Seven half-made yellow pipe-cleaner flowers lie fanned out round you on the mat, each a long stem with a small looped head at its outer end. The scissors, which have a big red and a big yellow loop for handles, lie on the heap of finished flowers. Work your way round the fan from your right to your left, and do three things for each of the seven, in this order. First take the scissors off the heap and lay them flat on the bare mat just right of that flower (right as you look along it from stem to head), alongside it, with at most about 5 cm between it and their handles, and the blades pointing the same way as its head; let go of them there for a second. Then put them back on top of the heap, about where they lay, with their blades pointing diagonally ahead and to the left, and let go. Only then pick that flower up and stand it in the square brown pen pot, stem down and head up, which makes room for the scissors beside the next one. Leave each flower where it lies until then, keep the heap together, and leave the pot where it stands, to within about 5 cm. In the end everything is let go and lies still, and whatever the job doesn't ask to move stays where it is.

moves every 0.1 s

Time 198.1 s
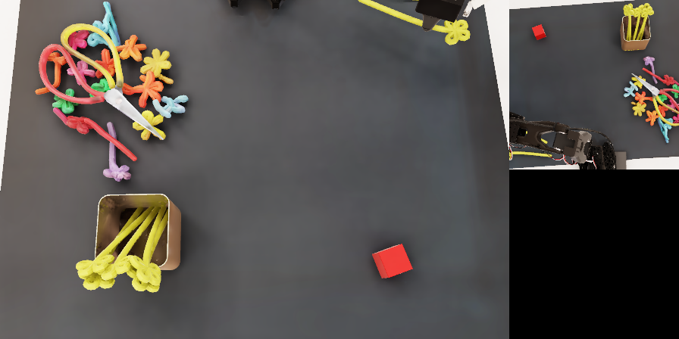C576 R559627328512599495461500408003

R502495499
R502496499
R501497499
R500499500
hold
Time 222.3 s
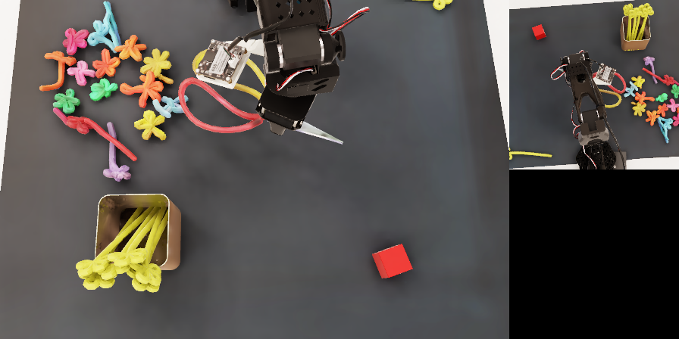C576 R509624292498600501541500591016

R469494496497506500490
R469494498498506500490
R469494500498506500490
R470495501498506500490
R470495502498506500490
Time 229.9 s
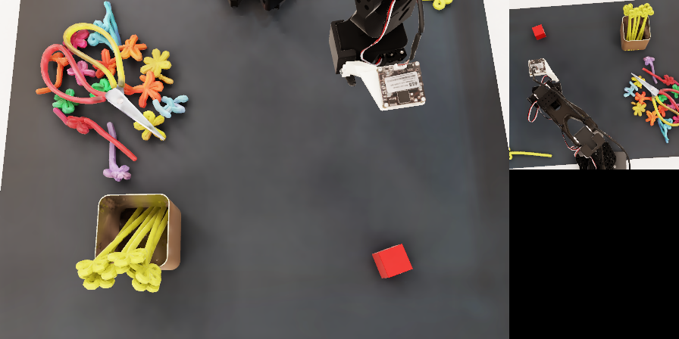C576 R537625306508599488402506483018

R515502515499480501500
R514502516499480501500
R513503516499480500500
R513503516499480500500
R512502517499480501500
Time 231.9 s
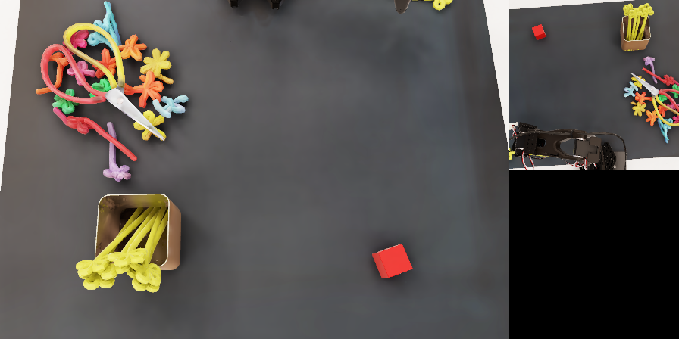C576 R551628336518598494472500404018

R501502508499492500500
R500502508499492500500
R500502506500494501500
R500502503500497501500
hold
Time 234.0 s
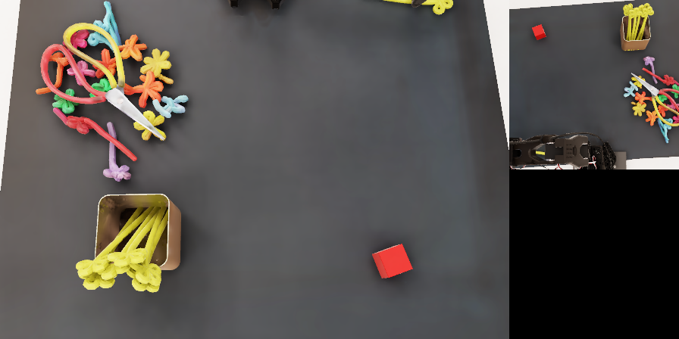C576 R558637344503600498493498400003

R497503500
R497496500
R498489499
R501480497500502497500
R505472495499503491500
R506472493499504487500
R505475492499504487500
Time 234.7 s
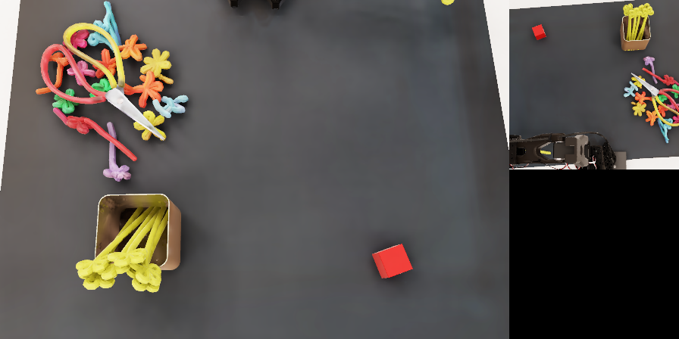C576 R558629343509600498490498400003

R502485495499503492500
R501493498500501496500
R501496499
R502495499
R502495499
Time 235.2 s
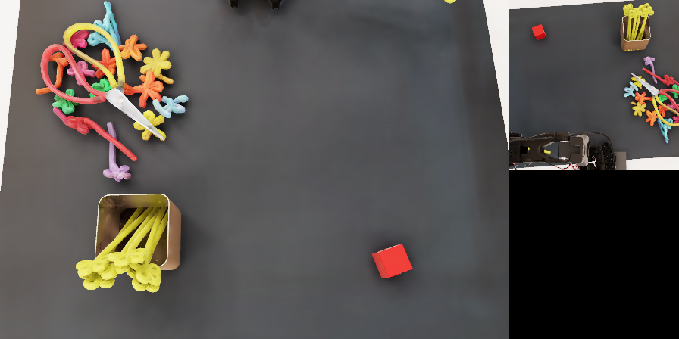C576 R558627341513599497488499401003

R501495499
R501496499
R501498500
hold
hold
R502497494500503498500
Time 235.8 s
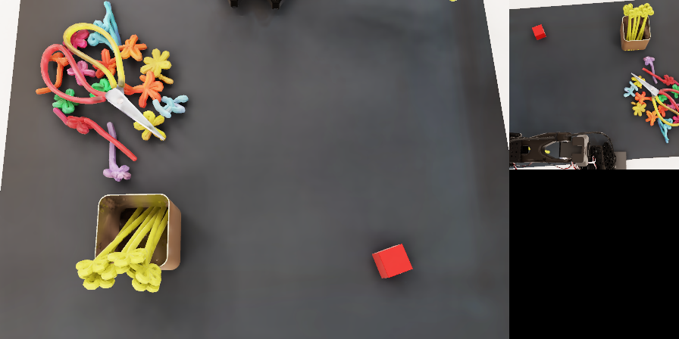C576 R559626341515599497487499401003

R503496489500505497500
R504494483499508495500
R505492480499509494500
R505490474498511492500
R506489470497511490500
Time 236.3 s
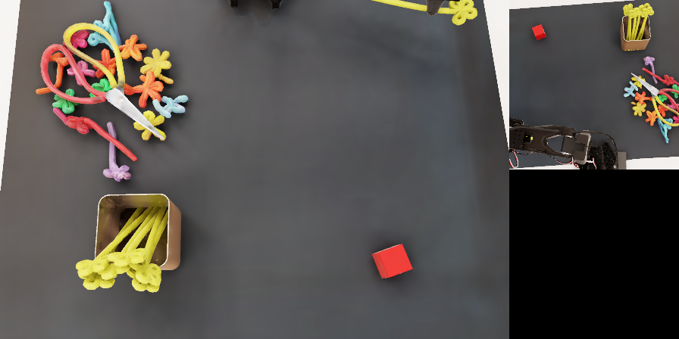C576 R559623330522597492471499404003

R504488468496512490500
R502489469496512491500
R501489469496512491500
R499489469496512492500
R497488469495511492500
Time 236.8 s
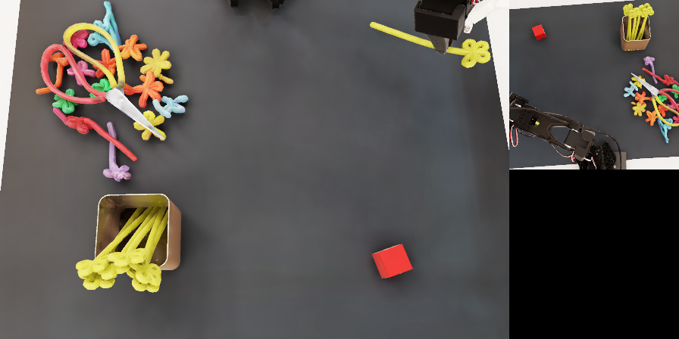C576 R559618314532593481450499413003

R496488469494511492500
R494489469494511492500
R492489469494511493500
R490489470494511494500
R489489470493511494500
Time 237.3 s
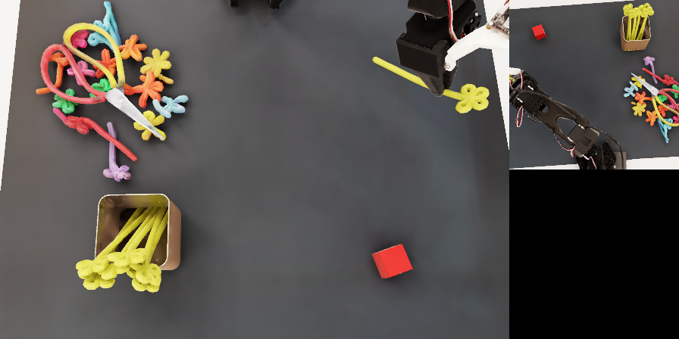C576 R555613298537586465433498426003

R487490471493511494500
R485490472493511495500
R484490473493510495500
R484490473493510495500
R482490474493510496500
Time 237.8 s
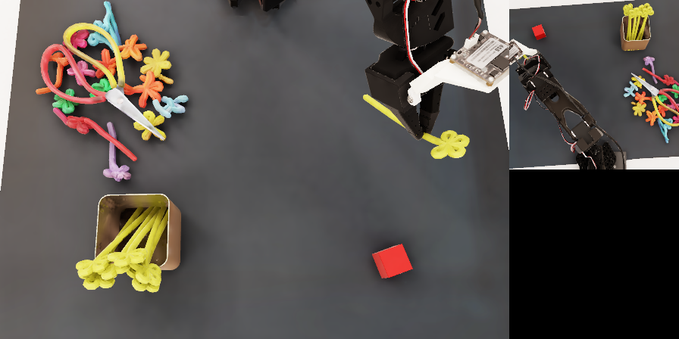C576 R547608284536577447420497441003

R480490475493510496500
R479491476493511497500
R478491477493510497500
R477492478492510498500
R476492479493510498500
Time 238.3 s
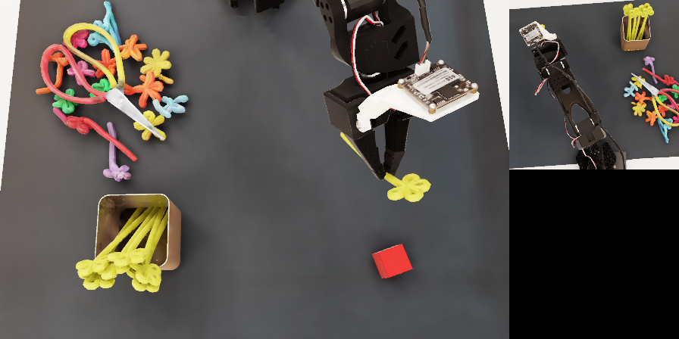C576 R536602272529567432410495458003

R475493480493510498500
R475492480492510498500
R474492482493510499500
R473492484493509500500
R472492485493510500500
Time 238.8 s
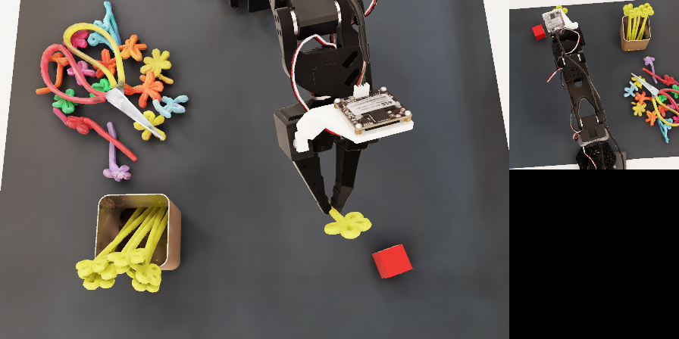C576 R522598262517557420403493475003

R471492486493510500500
R470492487493510500500
R470492488493510500500
R470493489493509501500
R470493490494509502500
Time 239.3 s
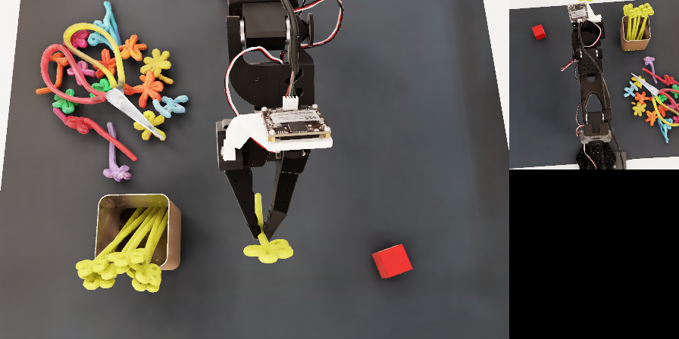C576 R506594256501547412401491494003

R469493492494509501500
R468492493493510501500
R468493495495509501500
R469494496495509502500
R468495497496509502500
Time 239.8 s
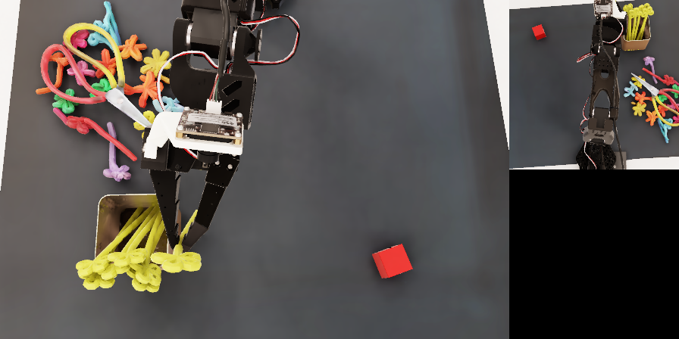C576 R490590253485538409401490512003

R468495498497509501500
R468497501497509501500
R468501503498509501500
R474514504499507501500
R481522504499506501500
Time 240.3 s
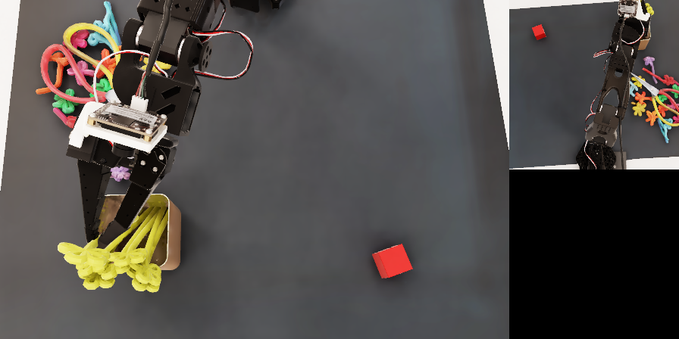C576 R474590253469531410405489529003

R491531505501503500500
R497531504
R500522503
R500518502
R500518502
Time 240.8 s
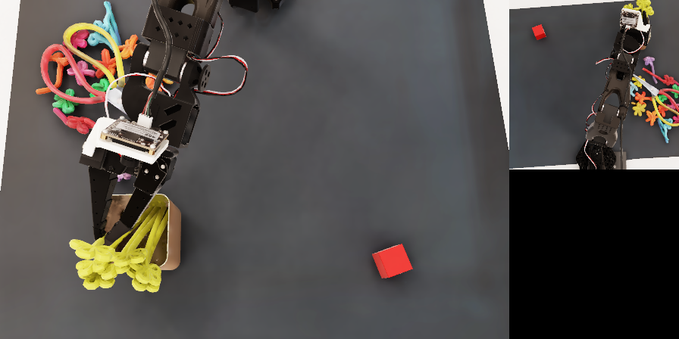C576 R473601255467531411405489530003

R499519503
R500515502
R500510501
R500509501502500500500
R500508501
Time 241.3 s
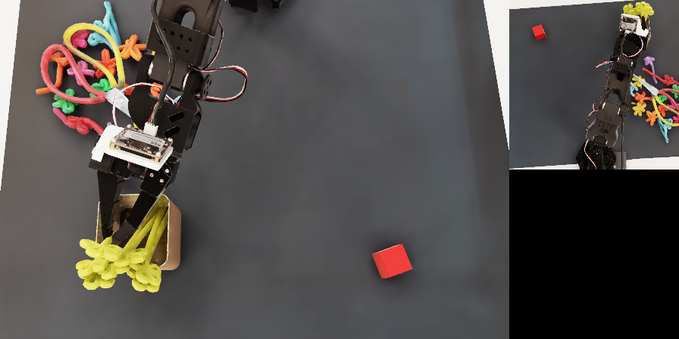C576 R472607255467532411406488531003

R500509501
R500510501
R500510501
R500508501
R500505501
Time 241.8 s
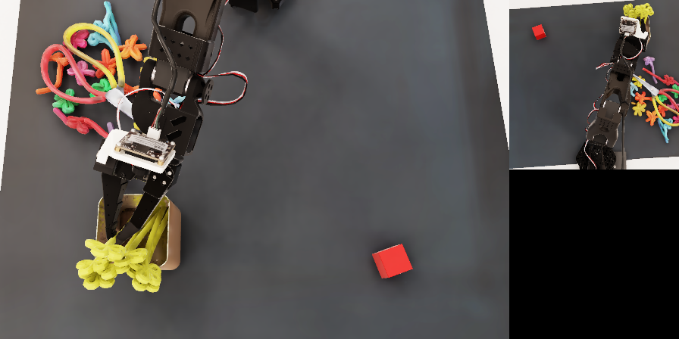C576 R472610256467532411406488531003

R500504500
R500504500
R500502500
hold
R500502500
hold
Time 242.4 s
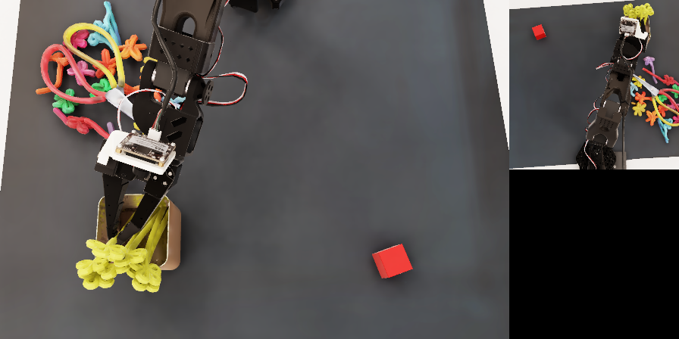C576 R472610256467533411406488530003

hold
hold
R500500500500500500511
R500500500500500500511
R503498507502500499534
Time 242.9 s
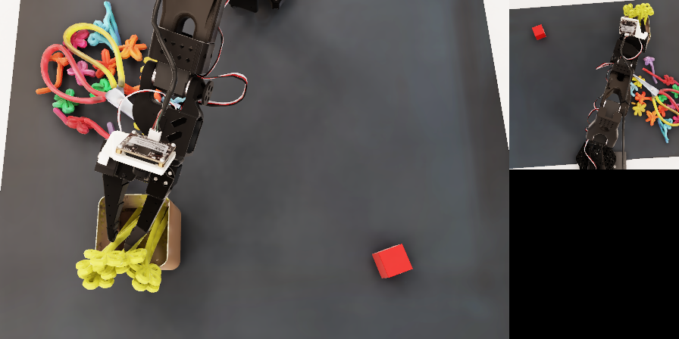C576 R472611256467534412405488530017

R506495514504500498529
R510490521506500497518
R513491525508500496500
R509495515505499498500
R508496512504499498500
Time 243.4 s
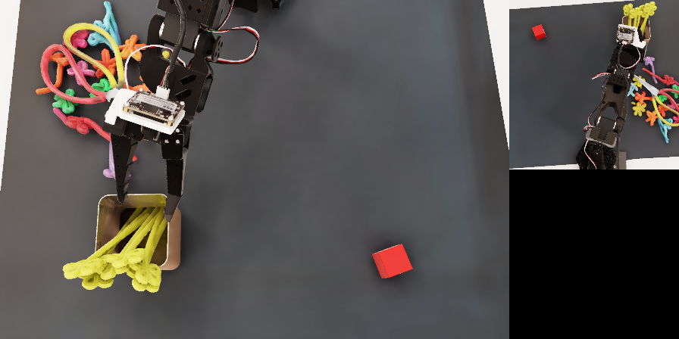C576 R475607266468542415405488530039

R509495515506500497500
R509493515504500497500
R508496511503499498500
R507498508503499498500
R507498507503499498500
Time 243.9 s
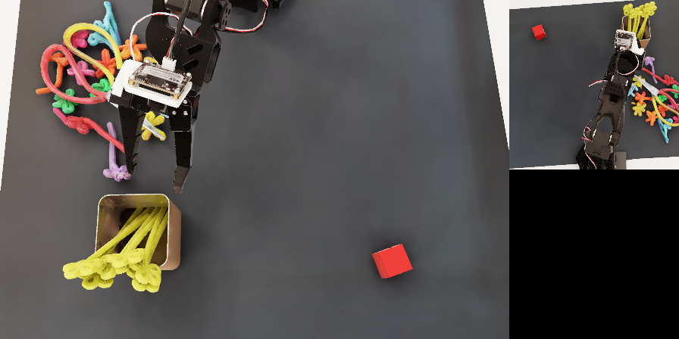C576 R477605272468549419405488529039

R507498507503499499500
R506498506503499499500
R506498506503499498500
R507498506502499498500
R506499505
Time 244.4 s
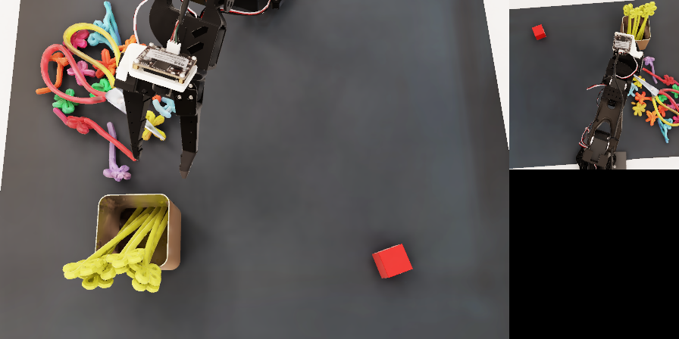C576 R479604275469552420405488529039

R504501502
R503501500
R503501500
R503500500
R503500500
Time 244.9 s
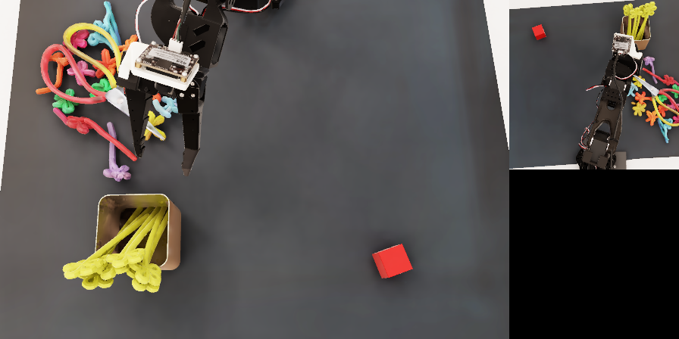C576 R479604276470553421405488528039

R503500500
hold
hold
hold
hold
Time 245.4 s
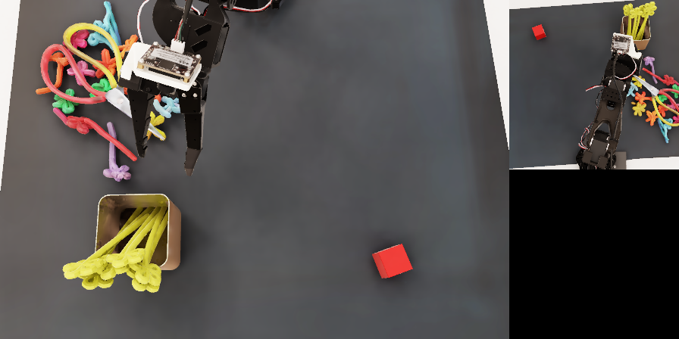C576 R480604276470553421405488528039

hold
hold
hold
hold
hold
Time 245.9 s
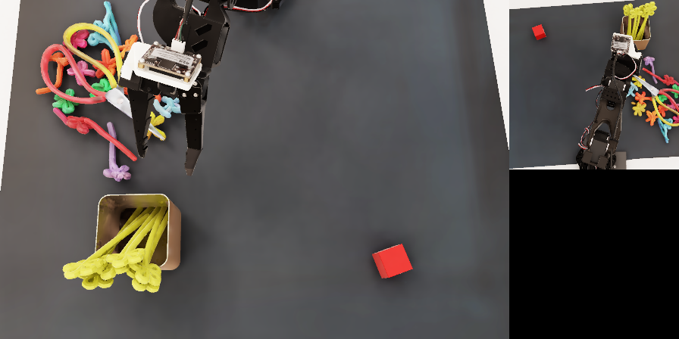C576 R480604276470553421405488528039

hold
hold
hold
hold
hold
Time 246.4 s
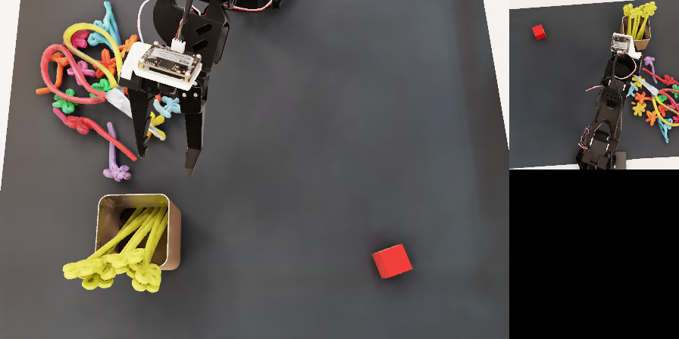C576 R480604276470553421405488528039

done
